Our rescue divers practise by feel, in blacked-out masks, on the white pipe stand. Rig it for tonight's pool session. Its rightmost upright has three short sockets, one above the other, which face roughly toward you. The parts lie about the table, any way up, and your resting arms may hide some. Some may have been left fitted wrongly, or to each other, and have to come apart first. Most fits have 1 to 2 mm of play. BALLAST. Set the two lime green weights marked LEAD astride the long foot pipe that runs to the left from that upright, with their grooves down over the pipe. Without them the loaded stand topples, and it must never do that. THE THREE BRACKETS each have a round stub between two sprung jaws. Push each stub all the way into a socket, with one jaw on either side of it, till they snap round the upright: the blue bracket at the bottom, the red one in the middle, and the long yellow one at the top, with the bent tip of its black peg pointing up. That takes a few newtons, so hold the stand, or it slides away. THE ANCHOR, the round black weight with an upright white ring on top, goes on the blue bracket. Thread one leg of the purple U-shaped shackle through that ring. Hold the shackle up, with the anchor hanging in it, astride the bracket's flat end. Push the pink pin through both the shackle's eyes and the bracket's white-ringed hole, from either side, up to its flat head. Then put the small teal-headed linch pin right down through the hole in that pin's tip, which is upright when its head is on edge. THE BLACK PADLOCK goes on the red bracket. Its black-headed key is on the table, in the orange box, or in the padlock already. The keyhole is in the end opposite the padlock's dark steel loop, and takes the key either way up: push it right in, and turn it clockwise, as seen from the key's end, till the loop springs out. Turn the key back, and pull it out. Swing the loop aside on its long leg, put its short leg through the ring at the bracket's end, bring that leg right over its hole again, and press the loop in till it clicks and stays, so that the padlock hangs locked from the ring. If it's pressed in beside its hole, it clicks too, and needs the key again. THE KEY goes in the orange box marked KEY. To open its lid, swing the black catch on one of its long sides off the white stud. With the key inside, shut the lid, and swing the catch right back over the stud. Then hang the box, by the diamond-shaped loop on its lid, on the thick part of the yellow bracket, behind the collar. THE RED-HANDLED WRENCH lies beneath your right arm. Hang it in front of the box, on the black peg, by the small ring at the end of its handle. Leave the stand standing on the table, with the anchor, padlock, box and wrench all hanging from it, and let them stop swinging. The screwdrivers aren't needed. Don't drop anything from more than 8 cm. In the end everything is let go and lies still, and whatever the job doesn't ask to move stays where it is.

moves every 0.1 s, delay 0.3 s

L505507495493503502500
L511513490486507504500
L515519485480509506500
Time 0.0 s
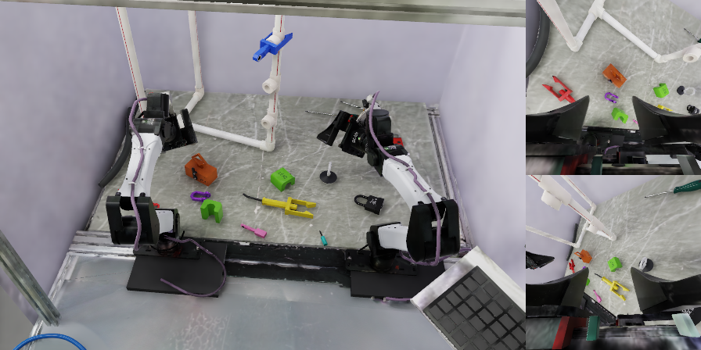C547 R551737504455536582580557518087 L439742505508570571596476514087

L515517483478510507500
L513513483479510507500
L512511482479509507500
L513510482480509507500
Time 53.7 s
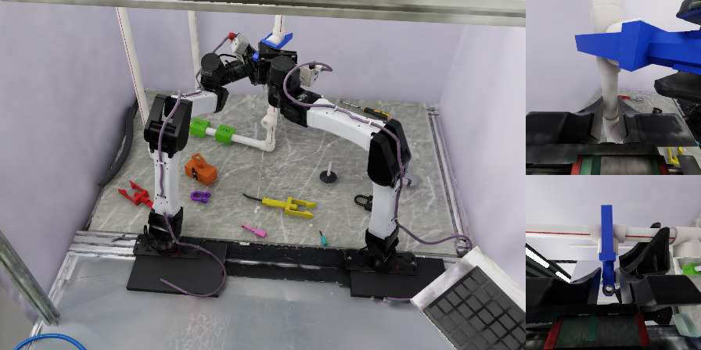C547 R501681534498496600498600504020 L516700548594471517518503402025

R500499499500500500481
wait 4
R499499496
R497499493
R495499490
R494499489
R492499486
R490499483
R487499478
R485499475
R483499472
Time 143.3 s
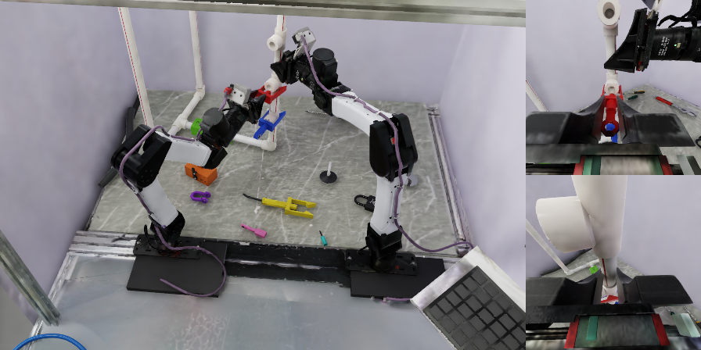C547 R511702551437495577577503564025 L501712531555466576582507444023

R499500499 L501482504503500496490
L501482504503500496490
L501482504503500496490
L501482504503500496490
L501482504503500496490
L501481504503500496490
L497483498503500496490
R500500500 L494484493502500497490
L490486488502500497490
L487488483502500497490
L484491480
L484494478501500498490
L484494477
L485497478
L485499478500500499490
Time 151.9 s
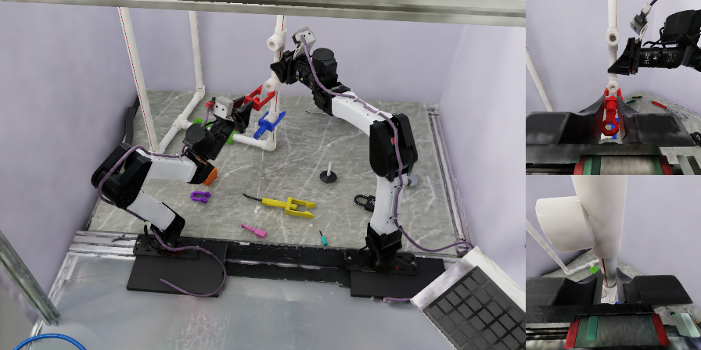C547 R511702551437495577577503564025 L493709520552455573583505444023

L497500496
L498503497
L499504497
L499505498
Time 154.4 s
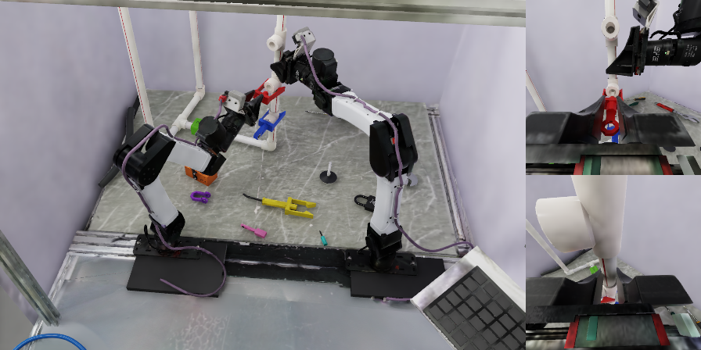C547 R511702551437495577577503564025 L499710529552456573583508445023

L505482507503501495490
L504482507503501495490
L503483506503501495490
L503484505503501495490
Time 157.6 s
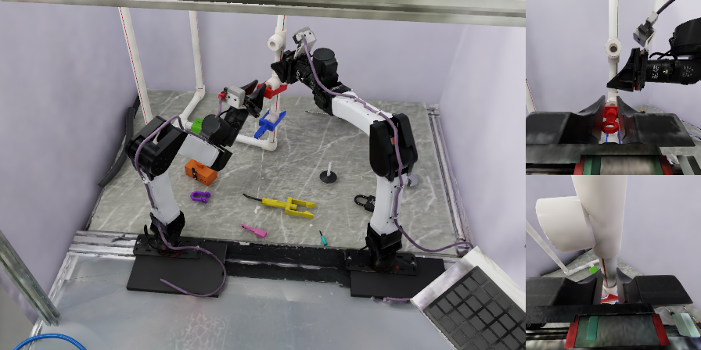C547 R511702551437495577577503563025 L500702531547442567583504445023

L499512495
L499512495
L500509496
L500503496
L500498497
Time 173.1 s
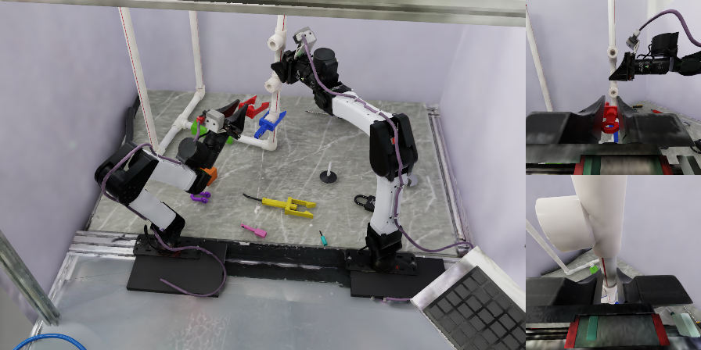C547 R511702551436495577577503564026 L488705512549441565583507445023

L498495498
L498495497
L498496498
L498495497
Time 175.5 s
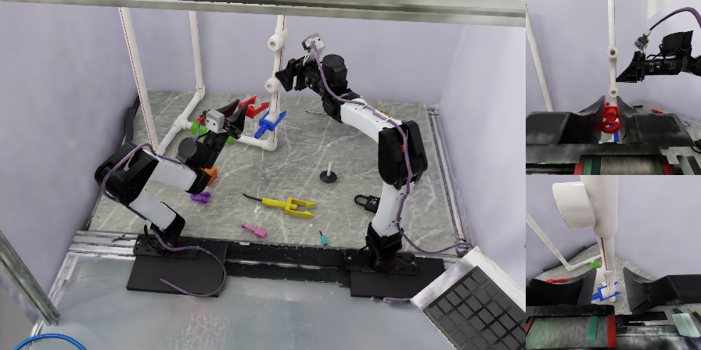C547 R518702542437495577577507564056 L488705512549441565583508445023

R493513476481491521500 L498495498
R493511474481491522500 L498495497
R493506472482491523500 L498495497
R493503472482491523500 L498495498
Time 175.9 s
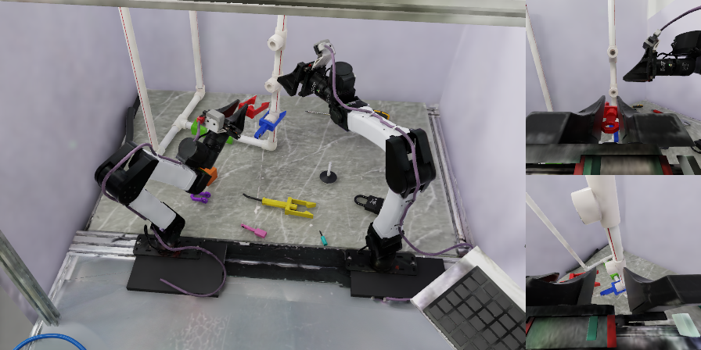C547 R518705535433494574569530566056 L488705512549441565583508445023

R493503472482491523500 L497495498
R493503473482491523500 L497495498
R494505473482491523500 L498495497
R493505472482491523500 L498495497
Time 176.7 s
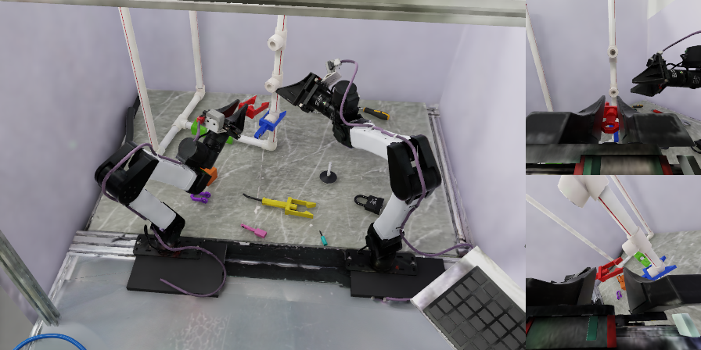C547 R515709523428489569539575553056 L487705512548441565583508445023

R492502471483491524500 L498495497
R493502472483492523500 L498495497
R494501474483493523500 L498495497
R495501475483493524500 L498495497
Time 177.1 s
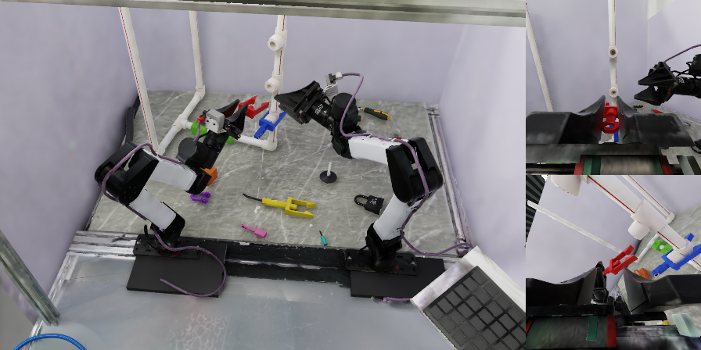C547 R512711515425485564517589541056 L487705512548441565583507445023

R496501476482494524500 L498495497
R497501476482494524500 L498495497
R496503477482494524500 L498495498
R497505478482495523500 L497495498
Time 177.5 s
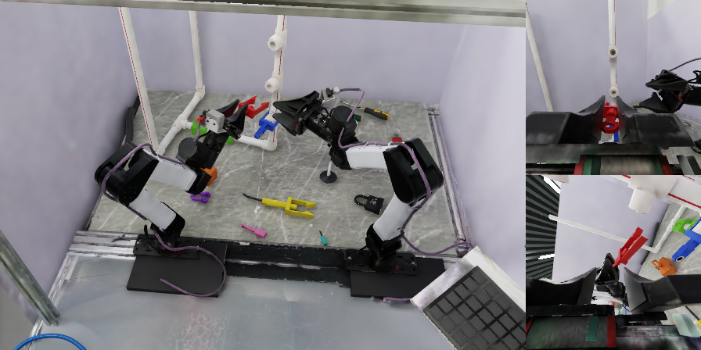C547 R509712508424479561495596526056 L487705512548441565583507445023

R497506480481495523500 L497495498
R499508488485497516500 L507487489505502502490
R500508496489499510500 L514481482508504505490
R502507501494501505500 L519476478510505508490
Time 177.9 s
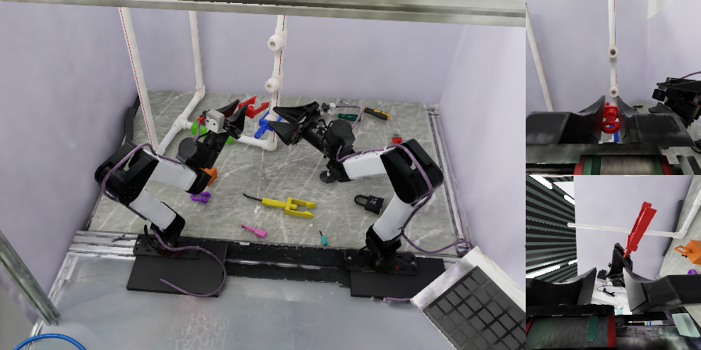C547 R507711500425472559472596510056 L487705512548441565583507445023

R501509502496502502500 L517482484507504509490
R500512501496501500500 L519490491504502511490
R499514501496501499500 L523503497500502515490
R499514500497501498500 L528511501498502518490
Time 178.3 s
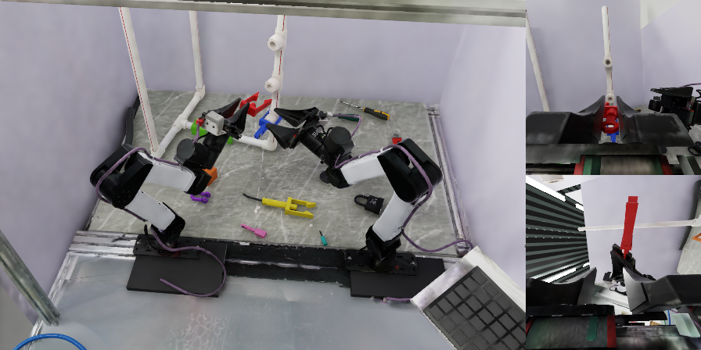C547 R507710499426468560463593503056 L489696505549433556581512443023

R498510500 L529517504496502519490
R499505500 L530522508494502520490
L531527510492502521490
L532527510491502521490
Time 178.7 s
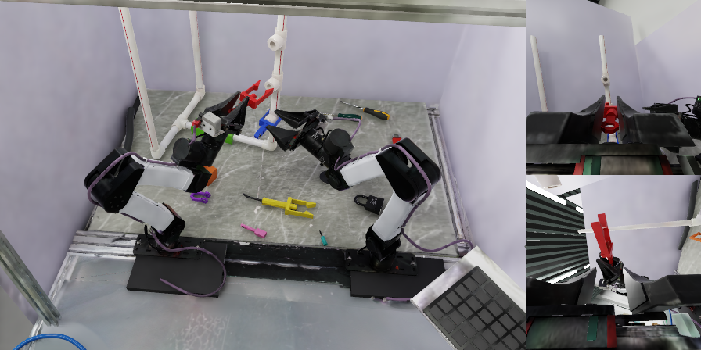C547 R507713499427471562464593500056 L489688499549427548581517444023

L531527510491501521490
L531527509491501521490
L529529512491501520490
L528532514490501520490
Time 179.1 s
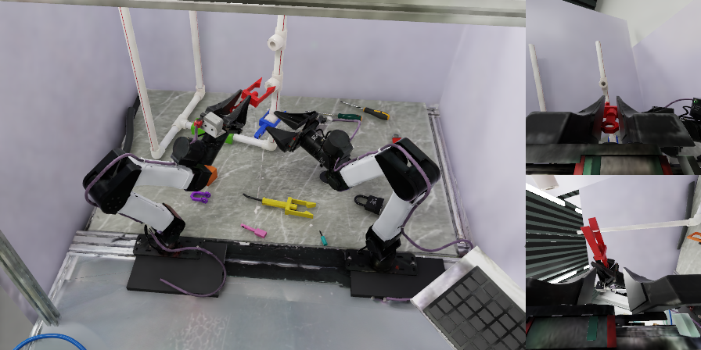C547 R507713499427471562464593500056 L491686497551427545580521443023

L526533516489501519490
L526533516489501519490
L525532516489501518490
L525531515489501517490
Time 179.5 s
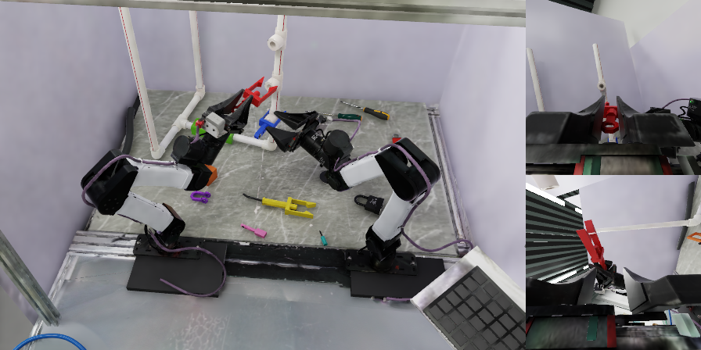C547 R507713499427471562464593501056 L492686496553427544579523443023

L523531514489500517490
L521533514489500516490
L519533514489500515490
L518531513490500514490
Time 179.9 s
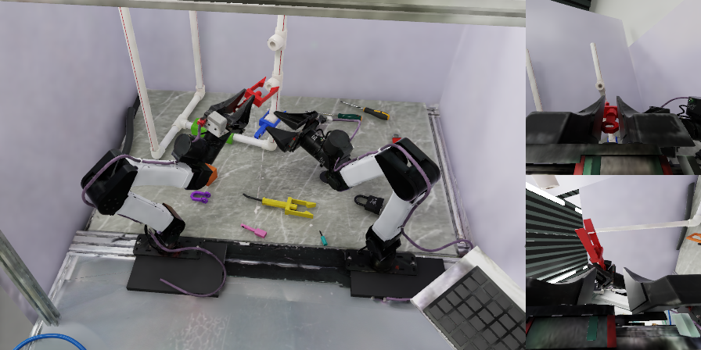C547 R507713499427471562464593501056 L493685497555429544578525443023

L516528512491500512490
L513524510492500510490
L510520508494500508490
L508516506495500506490
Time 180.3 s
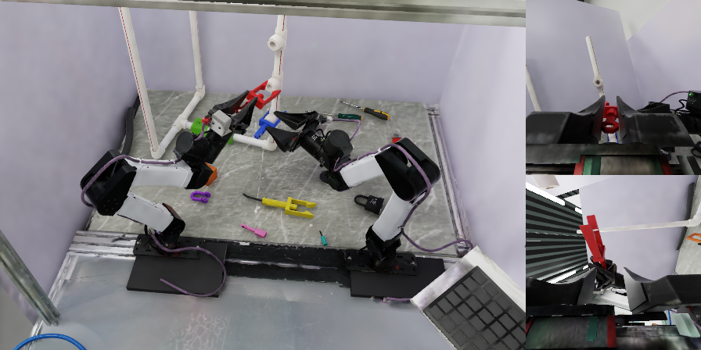C547 R507713499427471562464593501056 L496689498559434547577528442023

L505511505496500504490
L503507503498500503490
L502504502
hold
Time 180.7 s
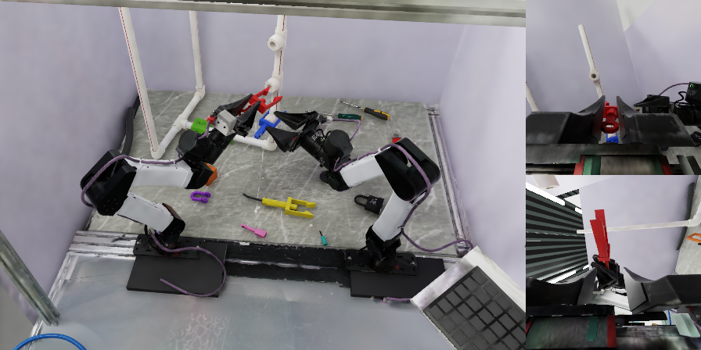C547 R507713499427471562464593501056 L498693500563440550575530441023

hold
hold
hold
L499498499
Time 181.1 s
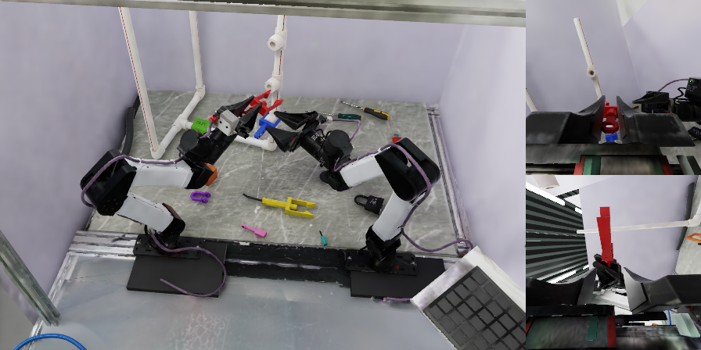C547 R507713499427471562464593501056 L499695500564442550574530440023

L499498499
L499497499
L499498499
L499498499
L499498499
L499498500
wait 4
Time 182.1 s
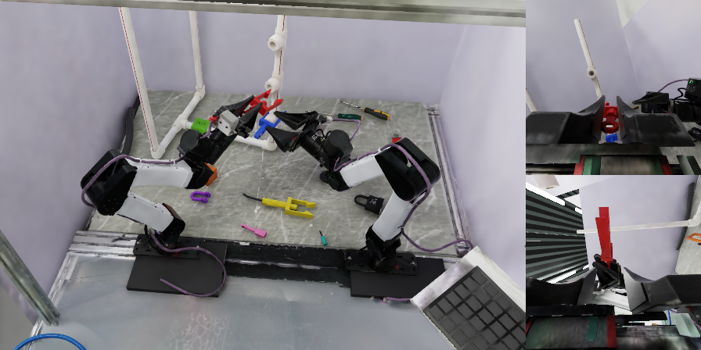C547 R507713499427471562464593501056 L499694500564441550574530440023

R496495502501500500500
R491490505502500499500
R487488508
R484487511
R483489511
R487494509
R488495508
R489494508
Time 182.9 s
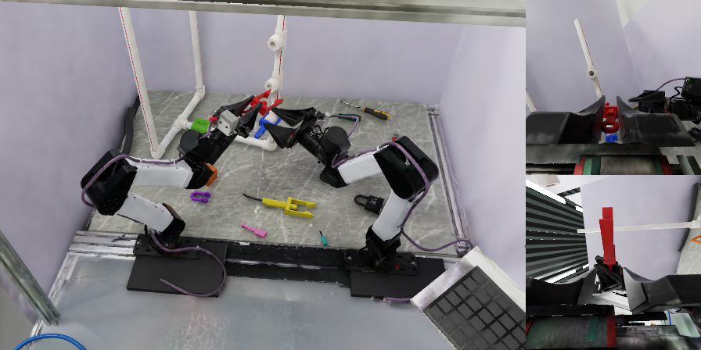C547 R505711501427470561464593503056 L499694500564441550574530440023

R488492509
R488492509
R488493509
R490494507
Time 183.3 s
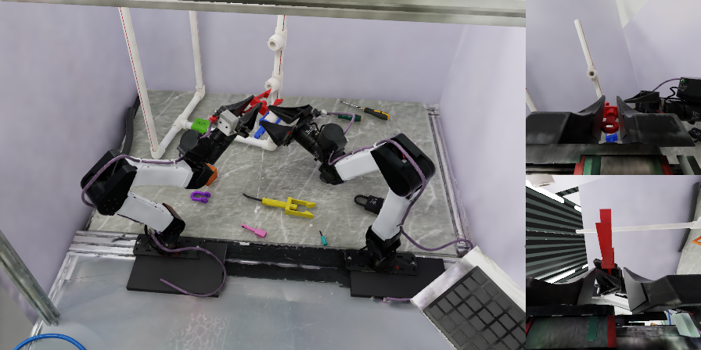C547 R502710502426470561465594503056 L498694500564441550574530440023

R492495506
R494495505
R495495504
R495494504
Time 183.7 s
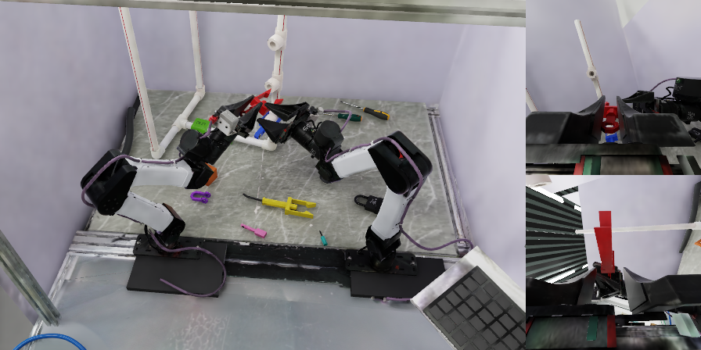C547 R501710504426471561465594502056 L498694500564441550574530440023

R495494504
R496495503
R497499502
R499502501
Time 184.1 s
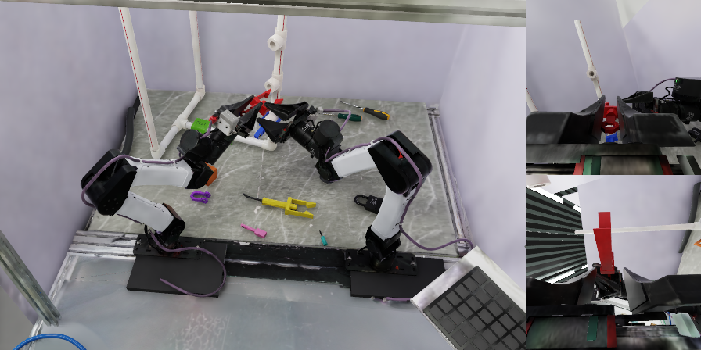C547 R500709504426471561465594503056 L498694500564441550574530440023

R499502501
hold
hold
hold
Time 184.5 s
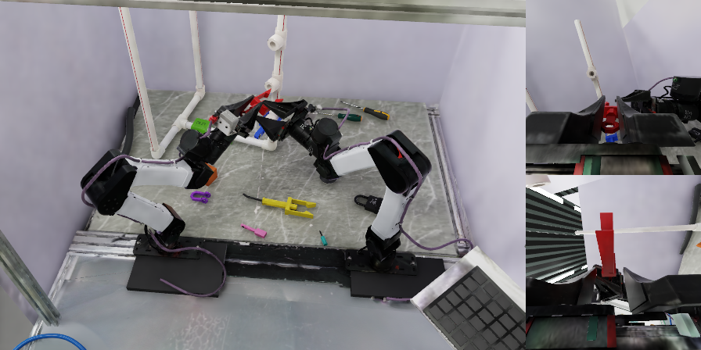C547 R499709505427471561465594502056 L498694500564441550574530440023

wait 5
R501499499501500500460
R501499499501500500460
R501499499501500500460
R500499499500500500476
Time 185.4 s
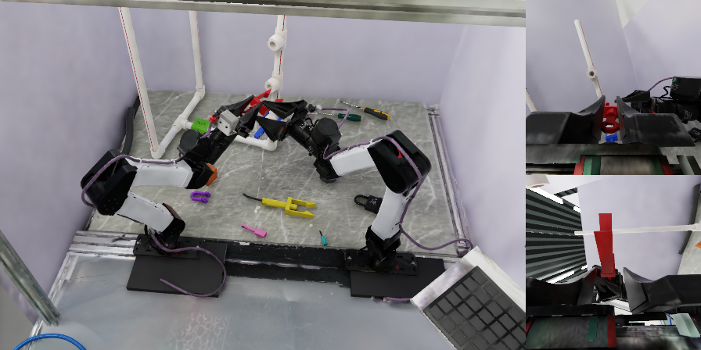C547 R499709505427471561465594502045 L499694500564441550574530440023

R500499499500500500476
R500500499500500500476
hold
hold
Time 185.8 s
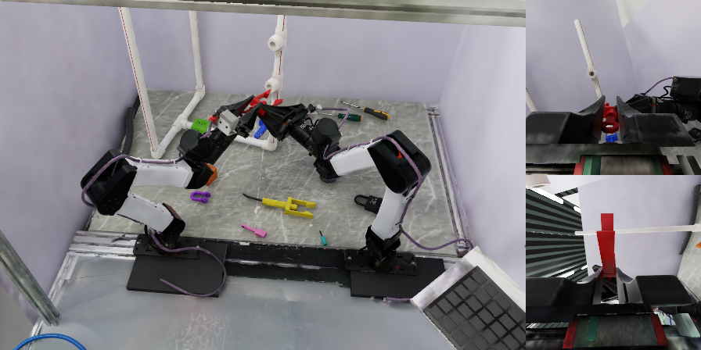C547 R499709505427471562465594503026 L499694500564441550574530440023

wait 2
L500500500500500500514
L500500500500500500510
L500500500500500500509
hold
R502499501
R502499501
R502499501
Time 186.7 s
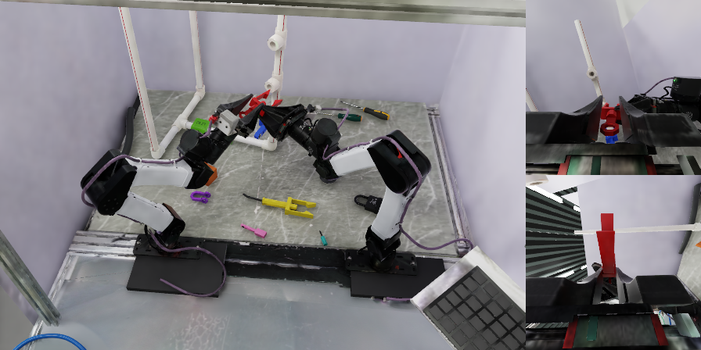C547 R499709504426471561466594503026 L499694500564441550574530440033

R502499501
R502499501
R502499501
R502499501
R502499501
R502499501
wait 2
L490510493499500500504
L481519486
L481521486
L482529489494501500500
L486535496490502500500
L497549504482504503500
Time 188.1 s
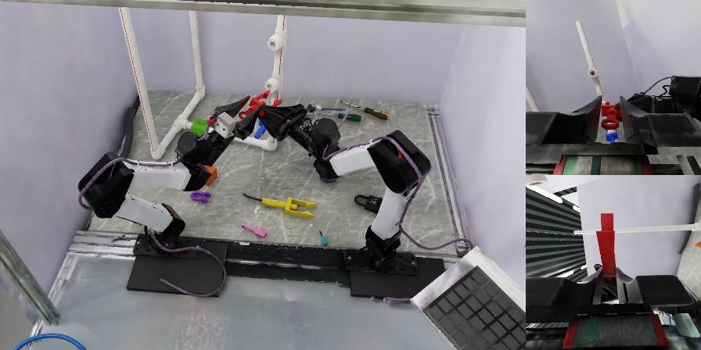C547 R499709504426471561466594503026 L495696497563440549575530441036

L506555511476506505500
L514558516472508507500
L517564518470508509500
L518570515468509511500
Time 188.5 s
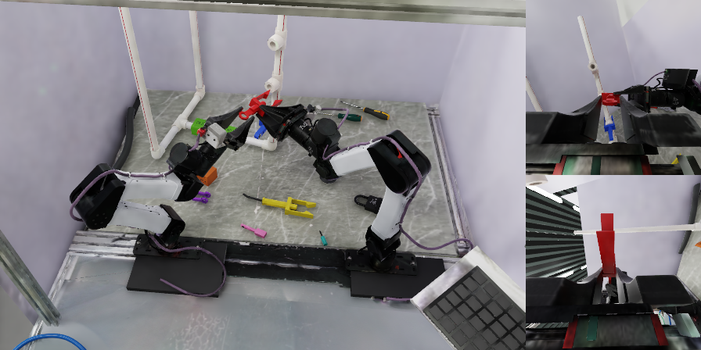C547 R499709504426471561466594503026 L493702495565444551572525436036

L516570512467509510500
L512568509467508509500
L510567507467507508500
L507565506467505507500
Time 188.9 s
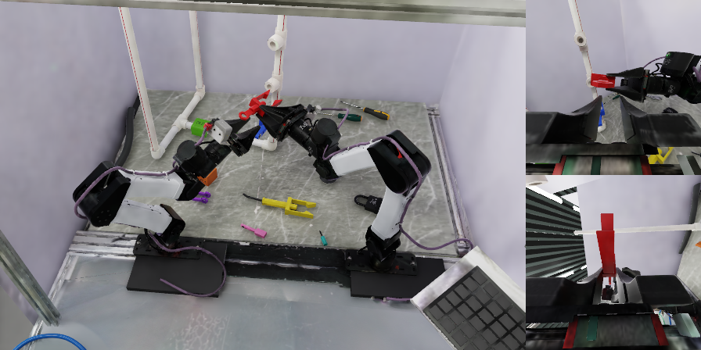C547 R499709504426471561466594502026 L497716500572462558566514426036

L504562504467504506500
L498552507467502502500
L494545509467499499500
L492529514468497495500
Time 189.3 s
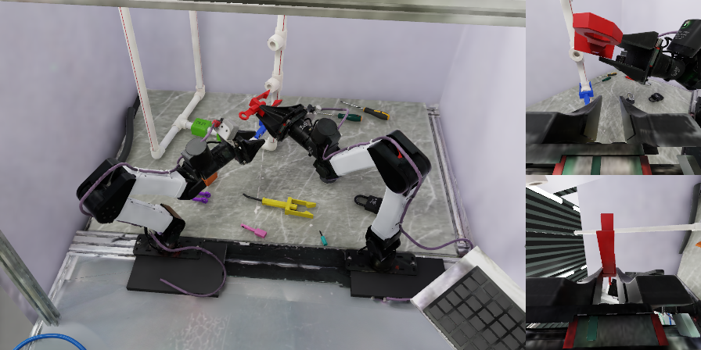C547 R499709504426471561466594502026 L500732502577483561562497421036

L493515517469496492500
L493496520471494489500
L493487521472494488500
L491484518471494487500
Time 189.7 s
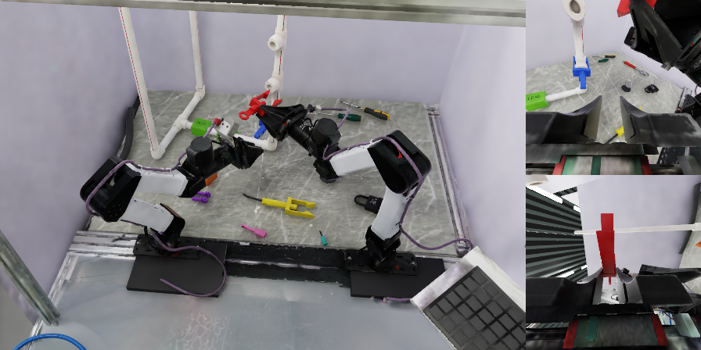C547 R499709504426471561466594503026 L498742506576500565563475427036

L489484517471494487500
L486484513470494487500
L486483510470494487500
L484481507471494486500
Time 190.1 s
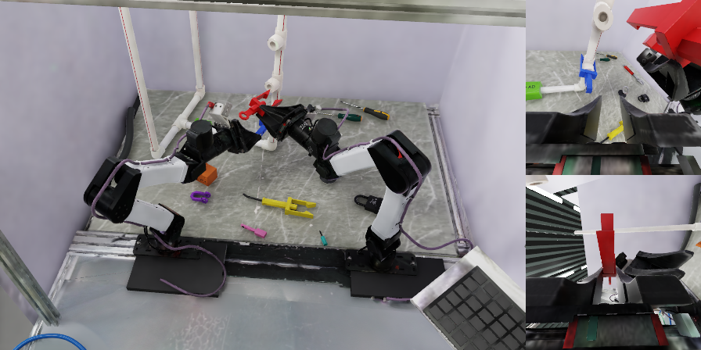C547 R499709504426471561466594503026 L496734513571505570563452439036

L483479504471493485500
L481477501471493485500
L480475498472493484500
L481470490472495484500
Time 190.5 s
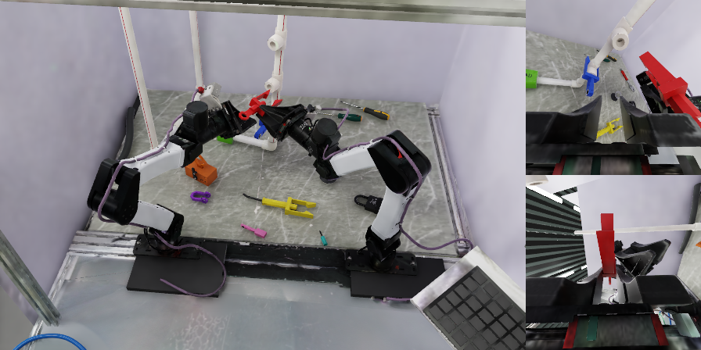C547 R499709504426471561466594503026 L492726518567512573560432457036

L482468483472497483500
L492464468473504484500
L500463455474510485500
L507477454478513489500
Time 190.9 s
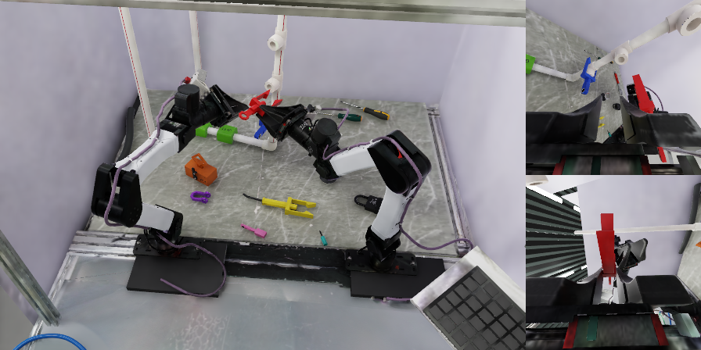C547 R499709504426471561466594503026 L486715519564519574551417477036

L509492460481512493500
L508505470484509497500
L508508477487507498500
L507503481491506498500
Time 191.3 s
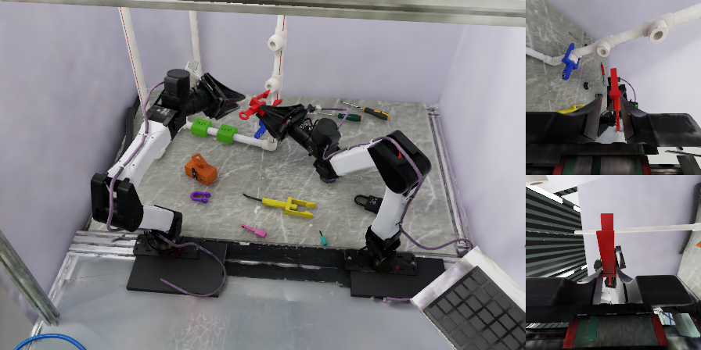C547 R499709504426471561465594503026 L487703509573521565538408487036

L506499483494505498500
L505497485495505498500
L505495485496505498500
L505495485496504498500
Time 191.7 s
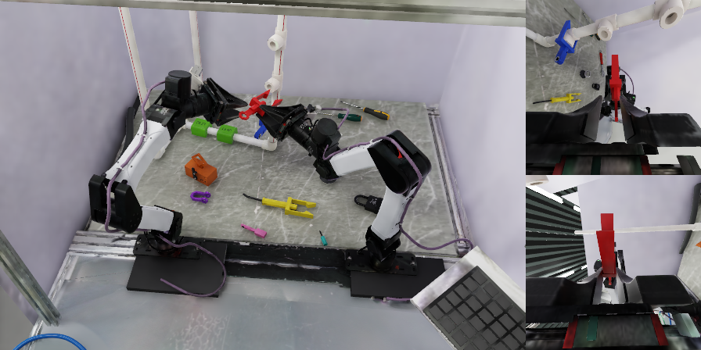C547 R499709504426471561465594503026 L489706504577527558537407494036

L504496487496503498500
L502497490497502499500
L500496493
L499495494
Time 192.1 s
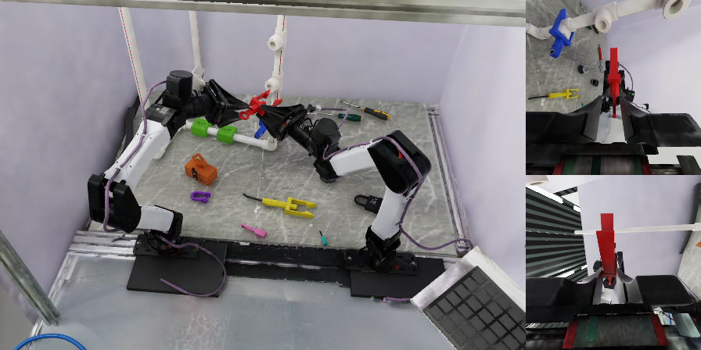C547 R499709504426471561465594503026 L491706501579528554536407495036

L499496494
L500497495
L500497495
L500497496
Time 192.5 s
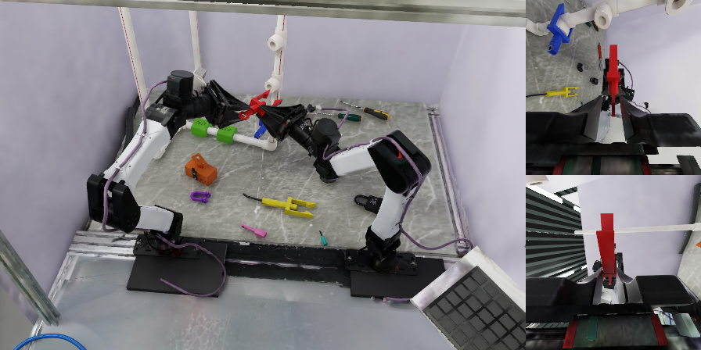C547 R499709504426471561465594503026 L491706501579529554536407496036

L500498498
hold
hold
hold
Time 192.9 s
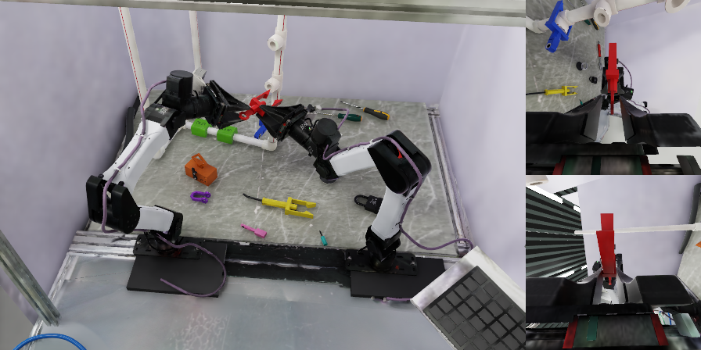C547 R499709504426471561465594503026 L491705500580528553536407496036

hold
L506502502
L511503503
L514505507
L513506514
L510506518501497500500
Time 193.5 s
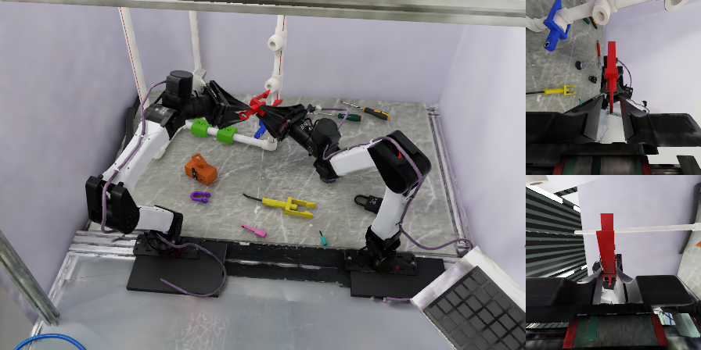C547 R499709504426471561465594503026 L492705498581528551535406496036

L507504516501496500500
L506503514502497500500
L506503513502497500500
L507503514502497500500
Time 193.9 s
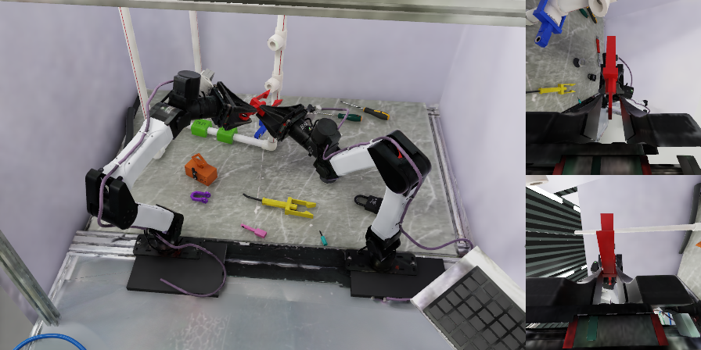C547 R499709504426471561465594503026 L496706499582530550536407497036

L508504515502497500500
L507503514502497500500
L504502512502496500500
L502501511502496500500
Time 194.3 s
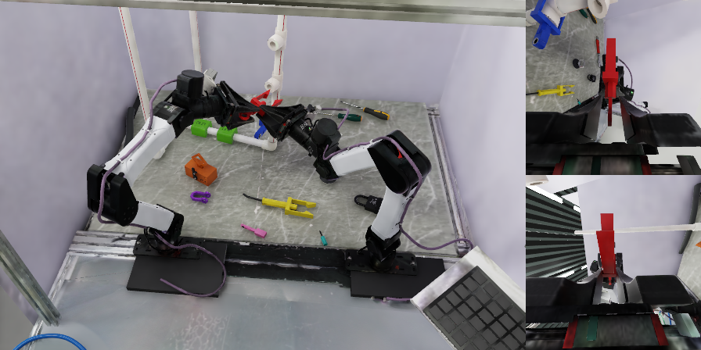C547 R499709504426471561465594503026 L498707501582530549536407497036

L501500510503497500500
L500500509503497500500
L500500509502497500500
L500501508502497500500
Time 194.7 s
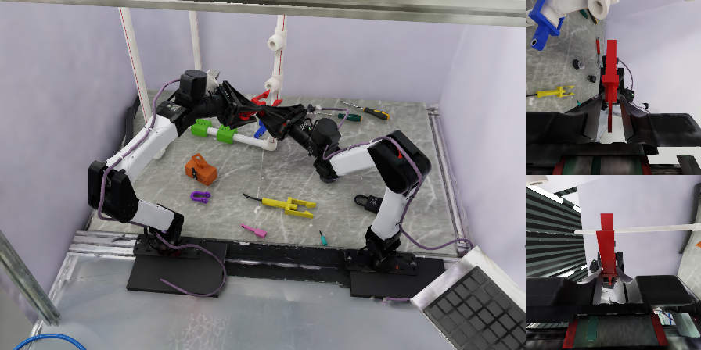C547 R499709504426471561465594503026 L499707501581530550536407498036

L500502506
L500502503
L500503501
L500504500
